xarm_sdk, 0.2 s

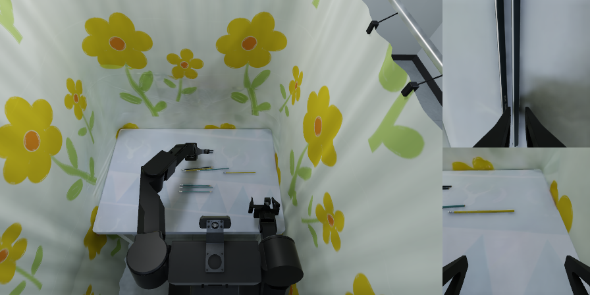R 330 -227 104, 93 0 -35, 0 -100 -1, 99. L 652 144 20, 46 -7 -89, -89 0 -46, 14. Camera -105 -10 1269, 54 -1 -84, 0 -100 1
right.set_servo_cartesian([330.2, -226.8, 103.7, -177.8, -69.2, -2.1])
right.set_gripper_position(841)
left.set_servo_cartesian([652.3, 143.7, 20.0, -152.5, -3.5, -92.0])
left.set_gripper_position(118)

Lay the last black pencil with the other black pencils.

right.set_servo_cartesian([330.3, -226.7, 103.6, -177.5, -69.2, -2.4])
right.set_gripper_position(840)
left.set_servo_cartesian([644.0, 143.4, 44.5, -154.5, -4.1, -91.3])
left.set_gripper_position(154)
